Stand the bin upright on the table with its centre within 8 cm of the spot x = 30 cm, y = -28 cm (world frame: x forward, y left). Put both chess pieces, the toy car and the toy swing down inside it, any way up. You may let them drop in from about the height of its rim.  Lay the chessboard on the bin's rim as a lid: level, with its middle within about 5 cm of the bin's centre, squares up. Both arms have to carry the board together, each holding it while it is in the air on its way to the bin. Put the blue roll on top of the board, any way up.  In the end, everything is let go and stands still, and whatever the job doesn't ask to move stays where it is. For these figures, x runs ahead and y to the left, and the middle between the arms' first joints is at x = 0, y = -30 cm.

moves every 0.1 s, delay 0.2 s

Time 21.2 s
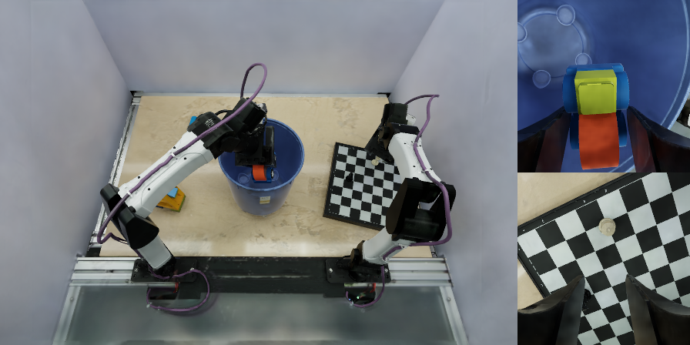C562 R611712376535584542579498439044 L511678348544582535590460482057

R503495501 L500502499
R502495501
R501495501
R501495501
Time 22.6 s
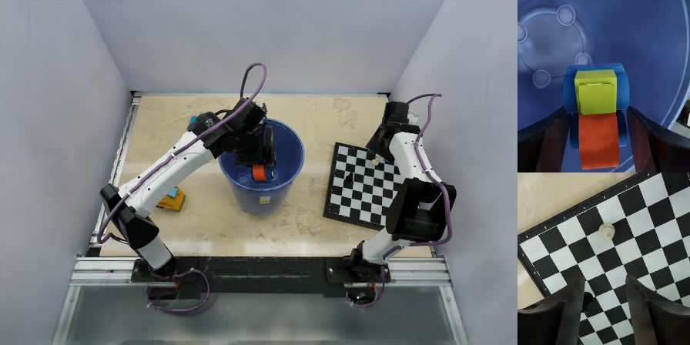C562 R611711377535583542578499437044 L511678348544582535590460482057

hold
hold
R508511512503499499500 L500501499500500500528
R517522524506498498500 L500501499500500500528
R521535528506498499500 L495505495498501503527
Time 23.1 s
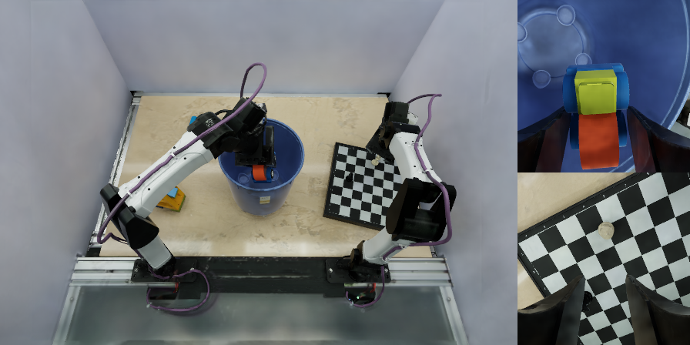C562 R611711377535583542578499437044 L511678348544582535590460482057

R521551526 L490508491496501506500
R515561517497498501500 L476485486497501510500
R510561512496498501500 L463461483499500514500
R505545507496498501500 L446445490508497518500
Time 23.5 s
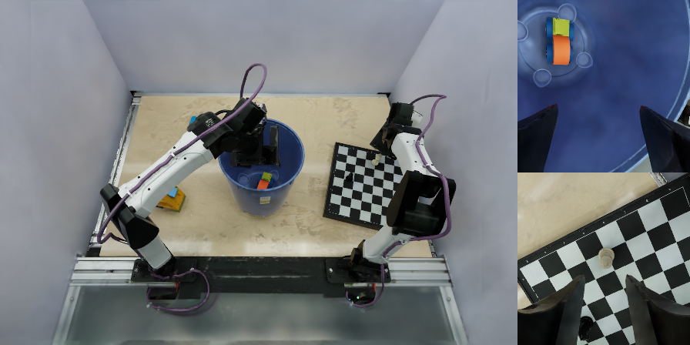C562 R618718383537581546577501436044 L509679346542584534591462483084

R501532501496498501500 L433448498515495522500
R499522498497498501500 L419477501512485525500
R498518497497498501500 L412491505510477524500
R498519497497498501500 L408502507507465516500
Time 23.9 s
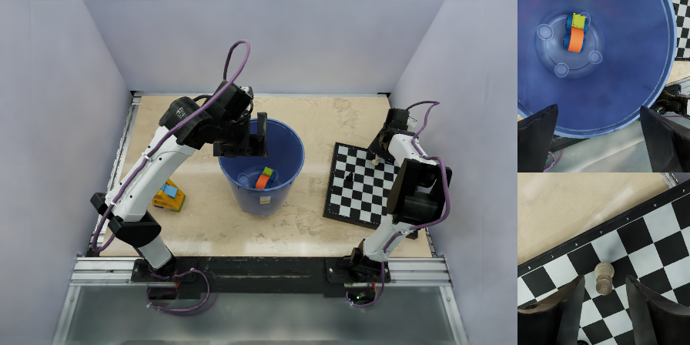C562 R620725385537582544577500436044 L496659345533582547595472484084

R498519497497498501500 L408510508505457509500
R498519497497498501500 L415527506500450503500
R498519497497498501500 L424538507498446498500
R498518496497499501500 L435547506495445496500
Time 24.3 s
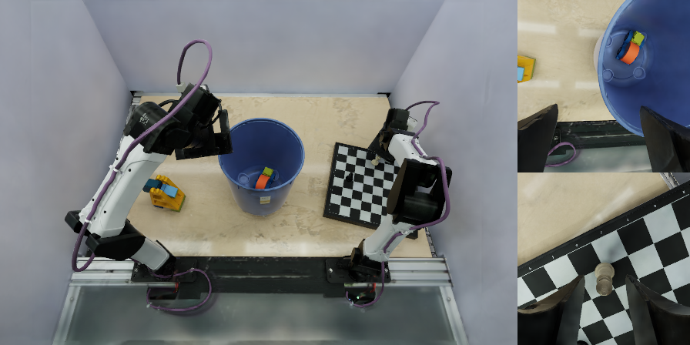C562 R620725385537581545577500437044 L469660346504582557597482518084

R498515496497499501500 L442551505494444495500
R499507498 L446549501493444496500
L447548496491445498500
R501498501 L449542493488449501500
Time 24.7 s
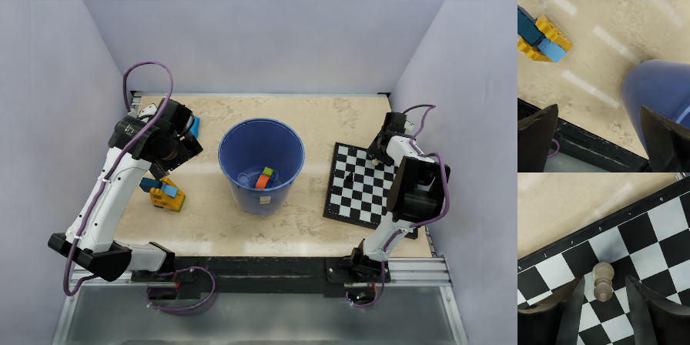C562 R619730384535583542578498438044 L449676346479587544571483568084

R501498501 L450538490486454504500
L465526491487469505500
L479520491489482505500
L490511492492493505500
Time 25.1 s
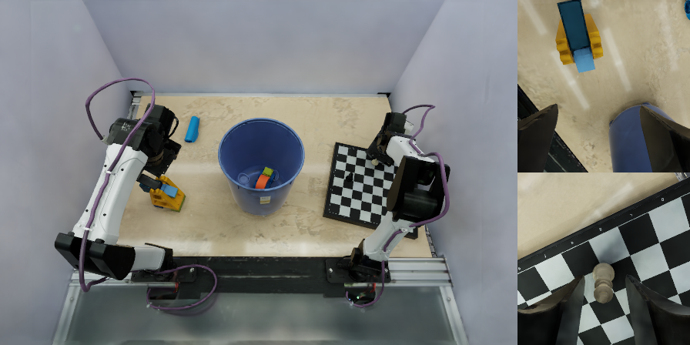C562 R619730384535583543578499438044 L435686346465591523531488594084

L492508492493497505500
L492507492493498505500
L492507492493499505500
L493507493493499505500
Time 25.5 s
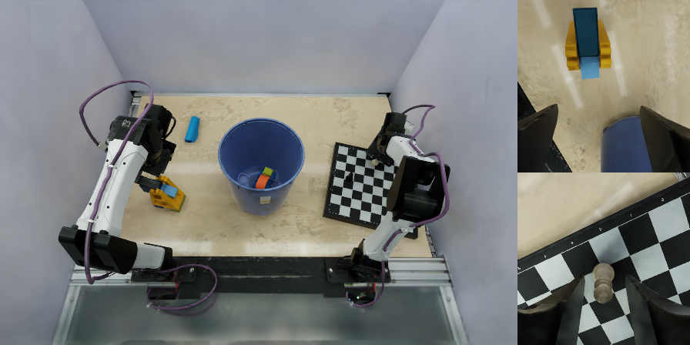C562 R619730384535583543578499438044 L435687346464591520526489596084

L495506495494499504500
L497503497497500502500
L499501498
hold
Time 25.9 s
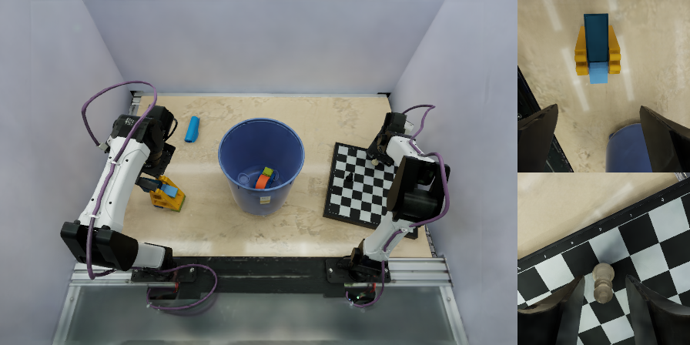C562 R619730384535583543578499438044 L433689345460590514526496597084

hold
hold
hold
hold
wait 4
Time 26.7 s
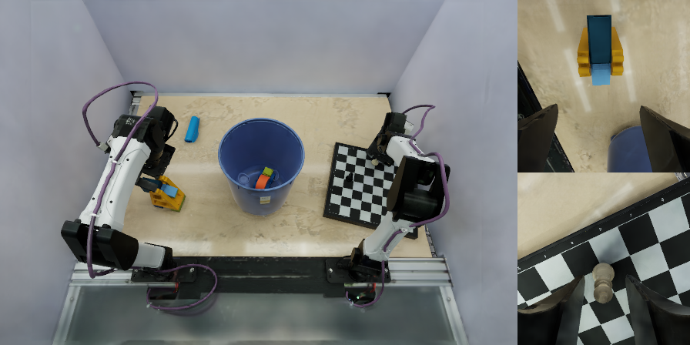C562 R619730384535583543578499438044 L433689344460590514526496597084

hold
hold
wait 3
R500500500500500500460 L495517514503502499500
R500500500500500500460 L490533527507503499500
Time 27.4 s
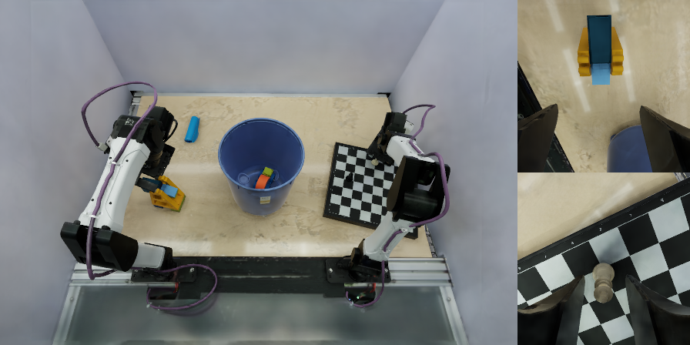C562 R619730384535583543578499438044 L433689344460590515526496597084

R500500500500500500471 L484547528507502499500
R500500500500500500484 L483548528507502499500
R500500500501500500484 L486543521506502499500
R500500500501500500484 L488539516505501499500
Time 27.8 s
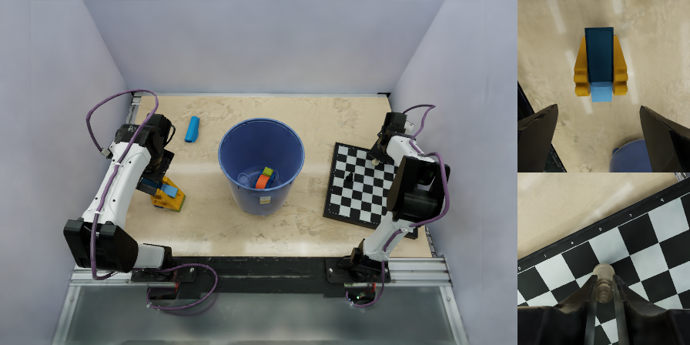C562 R619730384535583543578499438017 L428703346459590513526498597084

R499502496499500501490 L493524510504501498500
R498503493497501501490 L497511506503500498500
R495486488496501502490 L501500507503500498500
R492470483495501502490 L502498506503500498500
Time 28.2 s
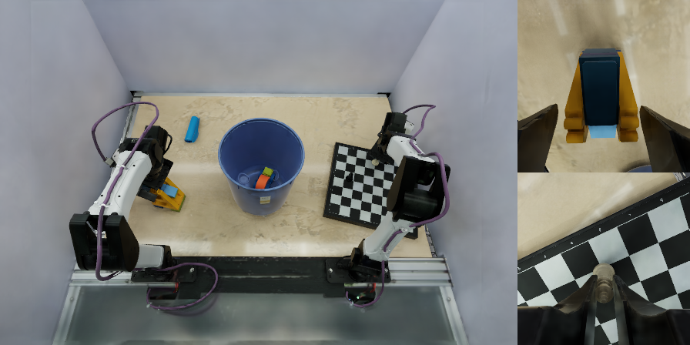C562 R620730384535583543578499438017 L424713347458590512526499597084

R476449487498498502490 L502498504
R461432493504495501490 L502498504
R443428500511491501490 L502498504
R430433502513489502490 L502499504
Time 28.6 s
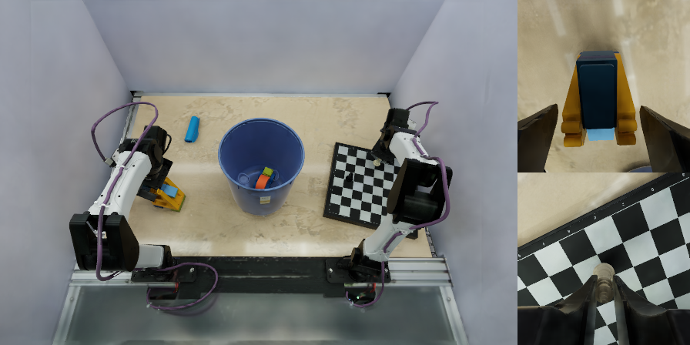C562 R617720382534585541579498439017 L424713347458590513526498597084

R427442500514489505490 L502499504
R430446501515490508490 L501499503
R432445500516490510490 L501499502
R431442501518489512490
